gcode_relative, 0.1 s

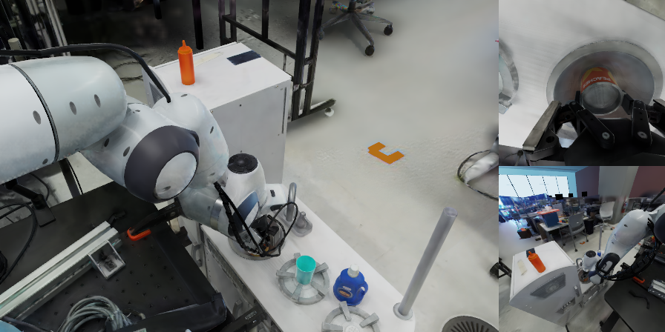R 600 226 -9, 19 8 -98, -39 92 0, 65. Camera 190 -365 924, 40 62 -67, 84 -54 0

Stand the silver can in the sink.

G91 G1 X0.4 Y-0.2 Z1.2 A0.0 B0.0 C0.0 S25.8
